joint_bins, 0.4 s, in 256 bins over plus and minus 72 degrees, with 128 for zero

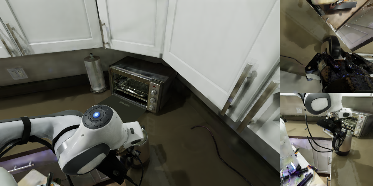R joints -13 -38 -29 -162 -14 141 -23, 322 -226 167, 27 -4 -96, 7 100 -2, 56. Camera 78 -391 726, 72 32 -61, 40 -91 0

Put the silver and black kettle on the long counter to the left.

129 128 127 128 127 128 129 163
